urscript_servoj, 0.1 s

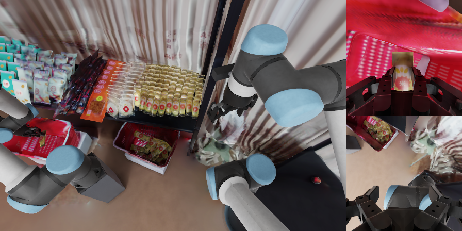R joints -226 -133 107 -62 -90 -5, 108 -204 876, -3 -1 -100, 37 -93 0, 85. L joints -78 -40 112 -150 -110 45, 254 805 293, 15 -36 -92, 16 -91 38, 27. Camera -193 -31 1397, 50 0 -87, 4 -100 2
servoj([-3.9424, -2.3206, 1.8596, -1.0799, -1.5749, -0.0788]) # right
rq_move(0) # right
servoj([-1.3699, -0.6952, 1.9517, -2.6100, -1.9156, 0.7828]) # left
rq_move(173) # left

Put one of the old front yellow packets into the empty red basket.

servoj([-1.3789, -0.4803, 1.8960, -2.7014, -1.9023, 0.7812]) # left
